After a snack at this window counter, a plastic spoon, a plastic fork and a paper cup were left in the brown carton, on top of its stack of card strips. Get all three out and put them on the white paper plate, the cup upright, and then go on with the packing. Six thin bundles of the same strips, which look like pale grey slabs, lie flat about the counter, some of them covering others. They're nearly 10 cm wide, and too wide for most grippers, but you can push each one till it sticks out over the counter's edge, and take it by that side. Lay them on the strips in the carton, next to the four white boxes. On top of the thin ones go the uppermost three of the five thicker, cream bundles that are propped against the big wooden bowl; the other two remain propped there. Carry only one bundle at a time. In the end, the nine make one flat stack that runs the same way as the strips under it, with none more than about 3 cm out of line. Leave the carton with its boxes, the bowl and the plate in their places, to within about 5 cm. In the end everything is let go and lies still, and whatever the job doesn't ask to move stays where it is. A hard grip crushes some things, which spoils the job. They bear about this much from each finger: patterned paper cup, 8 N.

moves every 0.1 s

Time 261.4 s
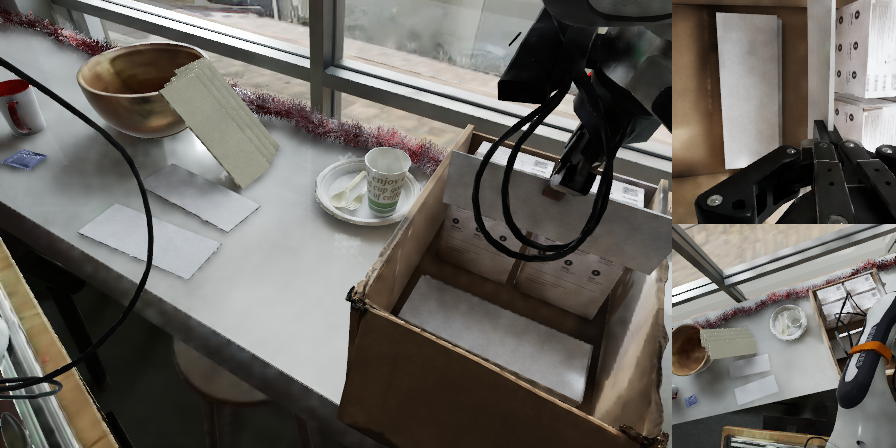C543 R569580356499596528549476584003e452494332

hold
hold
hold
hold
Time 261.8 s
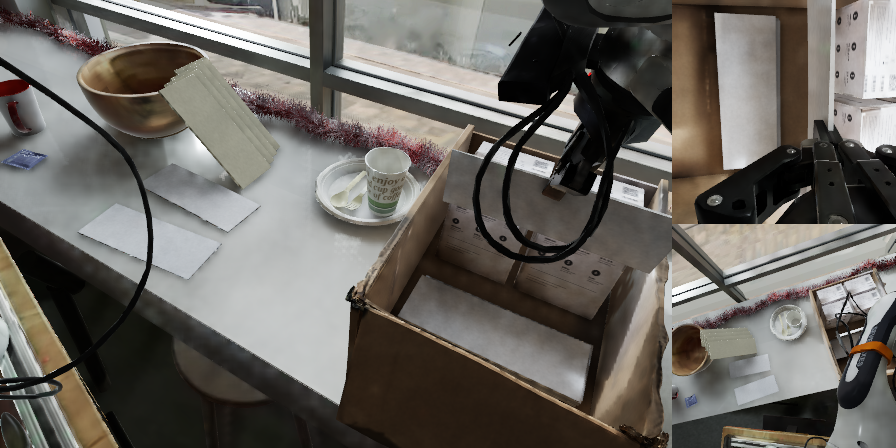C543 R569580356499596529549476584003e452494332

R498515500
R498530501
R498544501
R501540501
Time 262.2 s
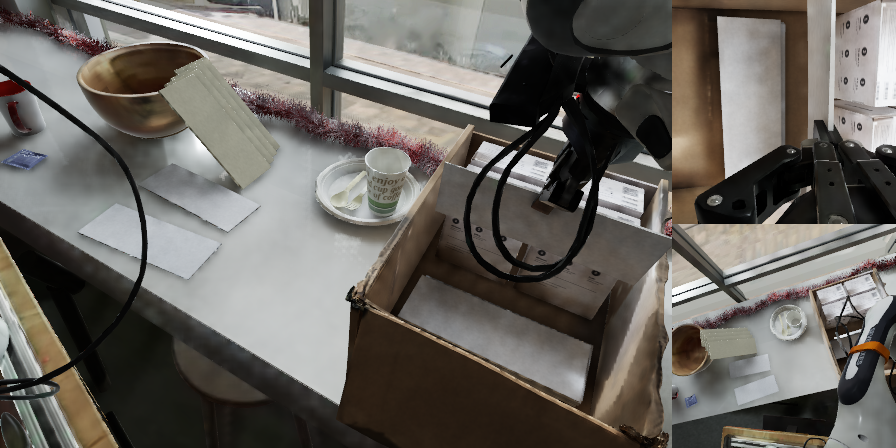C543 R568587356497596529549476584003e453496332

R502543501
R503543501499501497497
R503546501499501497497
R503538501499501497497
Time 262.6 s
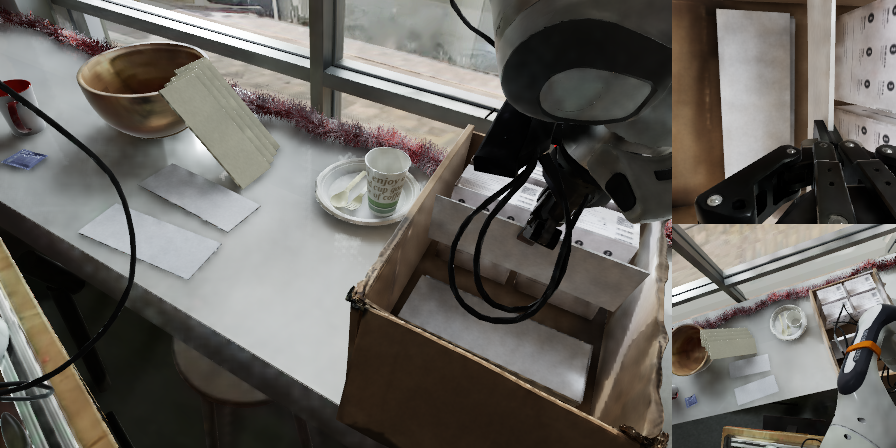C543 R567600356497596529549476584003e455499332

R503536501499501497497
R504532501499501497497
R503529501499501497497
R503525501499501497497
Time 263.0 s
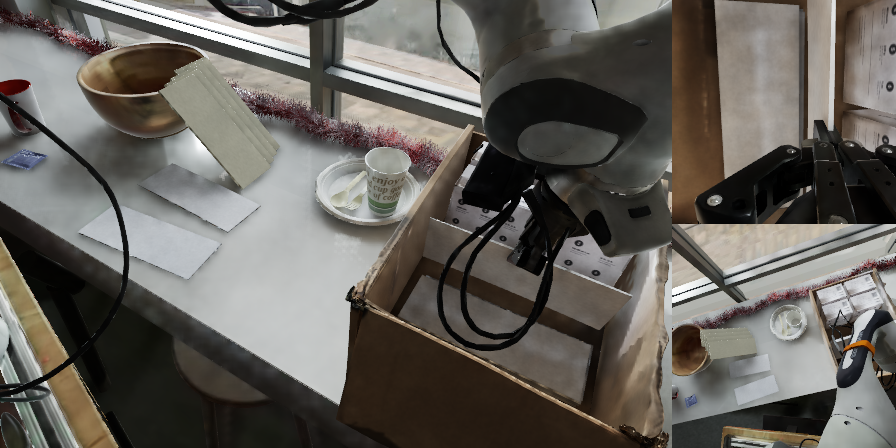C543 R567609356497596529549476584003e457502333

R504522501499500497497
R504518501499500497497
R504516501
R504514501
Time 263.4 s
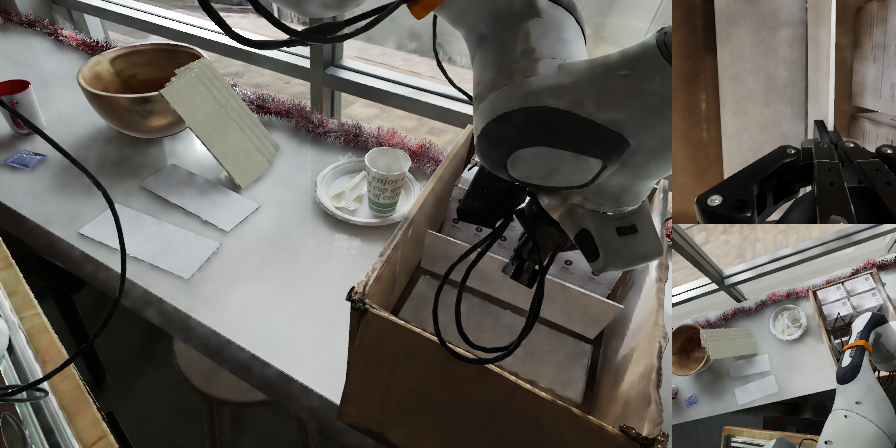C543 R567615357497596529549476584003e458505333

R504512501
R504511501
R504511501
R504511501
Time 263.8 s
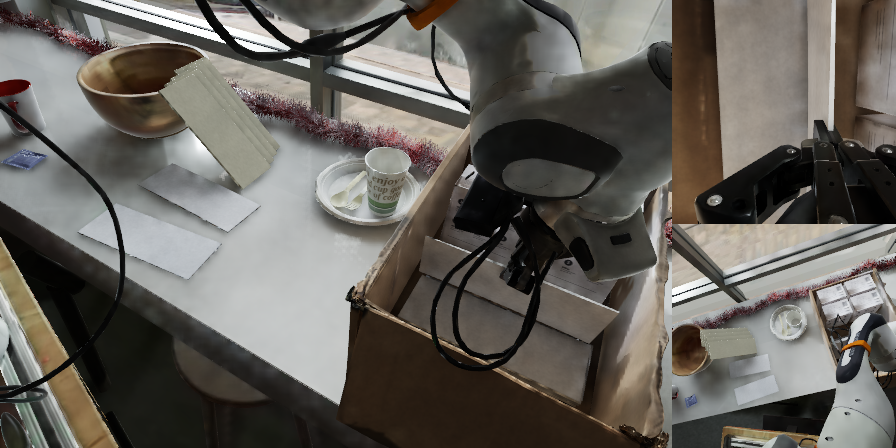C543 R567617357497596529549476584003e459506333

R504509501
R504506501
R504504501
R504502501
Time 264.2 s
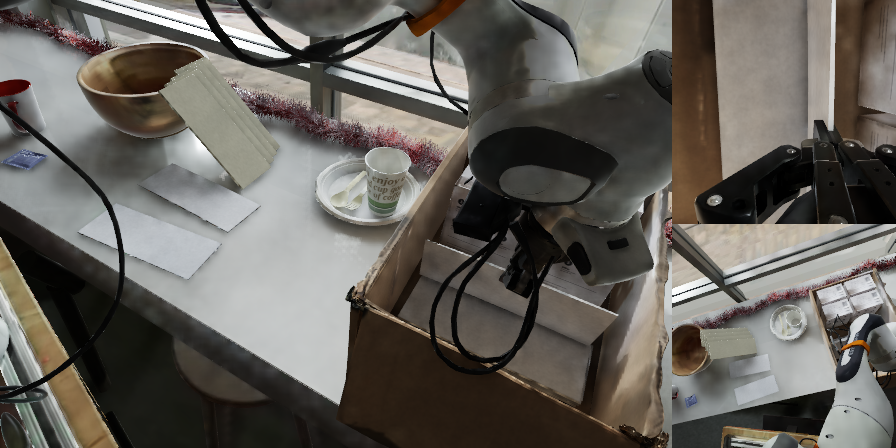C543 R568619357498596529549476584003e459506333

R503502501
R501502500
hold
hold
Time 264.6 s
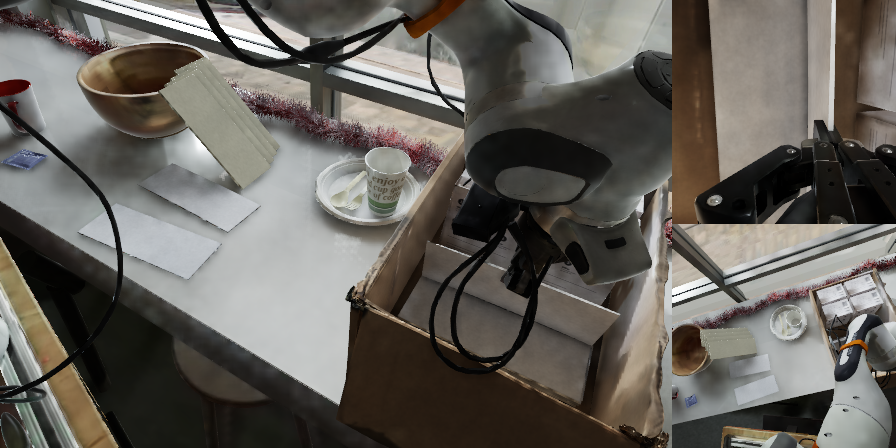C543 R568619357500596528549476584003e459506334

hold
hold
hold
R499501499500500500537
R498503498500500500537
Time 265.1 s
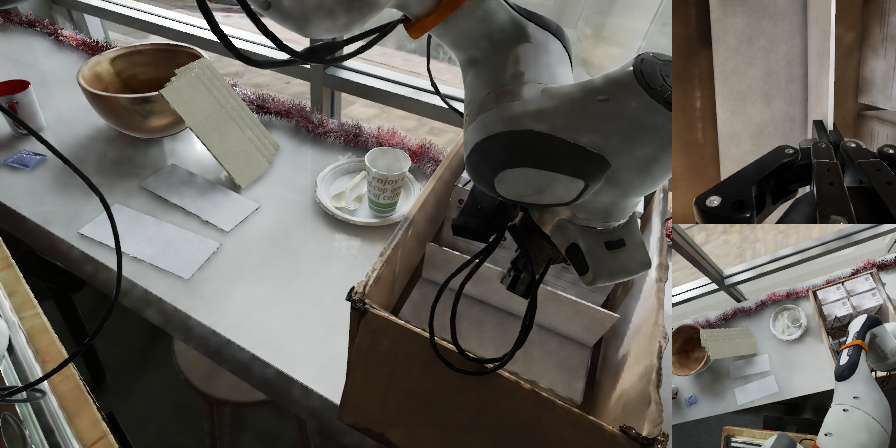C543 R568619357500596528549476584009e459506334

R497504497500500500535
R496506496500500500526
R496506496500500500518
R496507495500500500509
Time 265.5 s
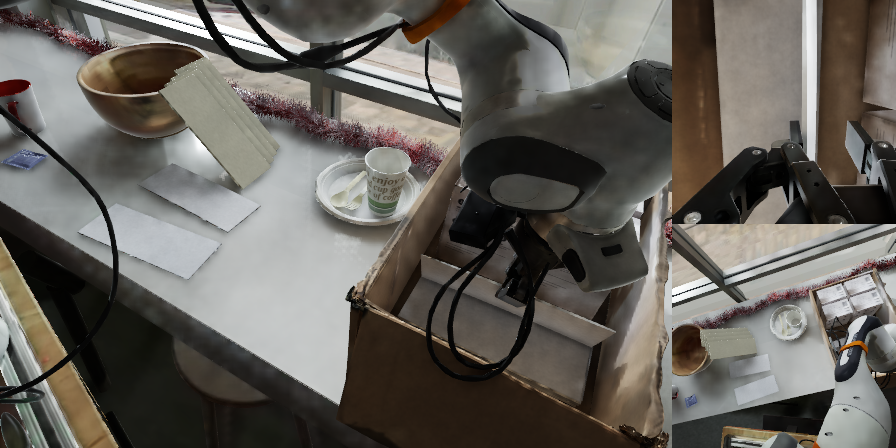C543 R568621356500596528548476584039e459506333

R496506495
R496506495
R496507495
R496507495
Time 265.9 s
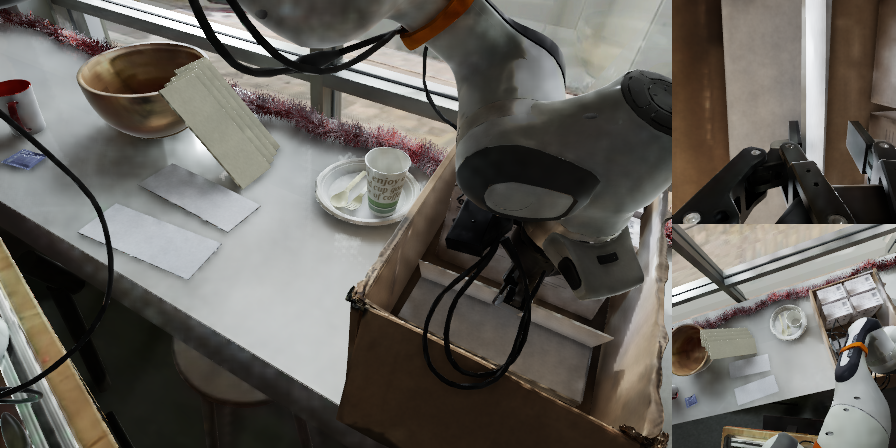C543 R567623354500596527548476584040e459506333

R494510492
R493513490
R492515487
R491517487
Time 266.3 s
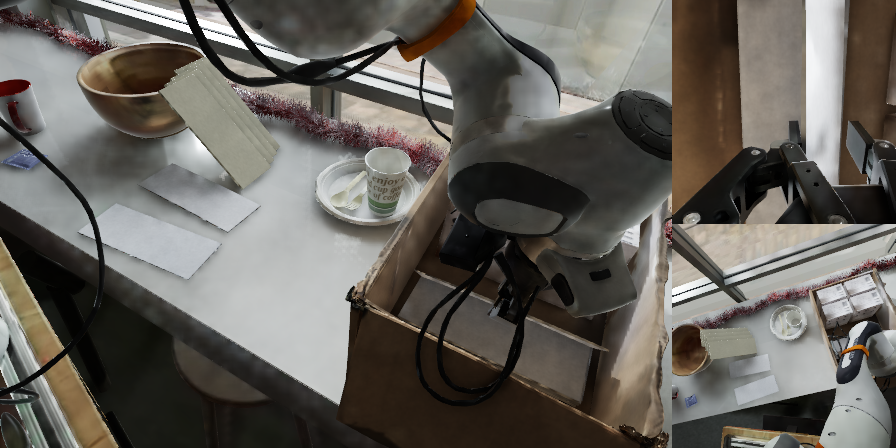C543 R565626351500596527548476584040e460506332

R492518488499500502500
R492519489498500502500
R494520491497500502500
R496520493496499502500
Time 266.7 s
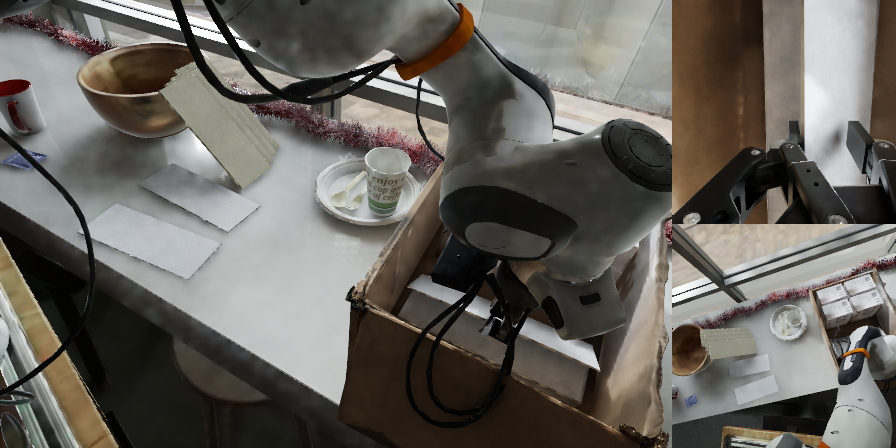C543 R563631347499597526549478584040e460508332

R496519492496499502500
R496517492495499502500
R495509488495499502500
R493502485495499502500
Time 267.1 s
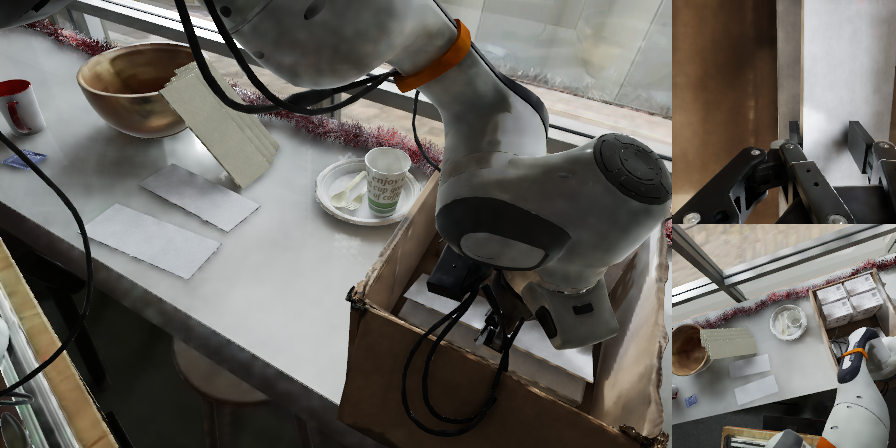C543 R561634346498597524550480585040e461508332

R493477485495499502500
R493454486496499502500
R492432489497499503500
R489418495498500503500
